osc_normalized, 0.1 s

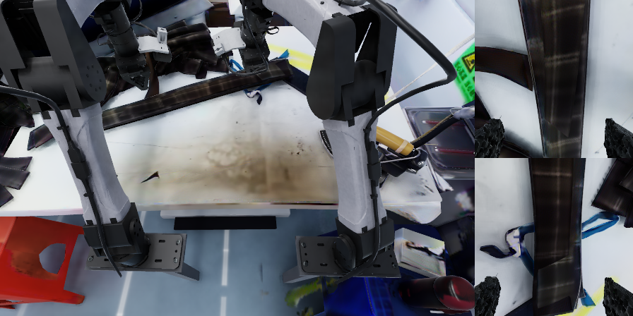R 490 -9 139, 35 14 -93, 87 31 38, 74. L 431 280 124, 5 2 -100, -94 -35 -5, 71. Camera -81 -3 562, 51 3 -86, 2 -100 -2

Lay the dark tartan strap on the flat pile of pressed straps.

[0.000, 0.000, 0.000, 0.000, 0.000, 0.000, -0.58, 0.000, 0.000, 0.000, 0.000, 0.000, 0.000, -0.52]
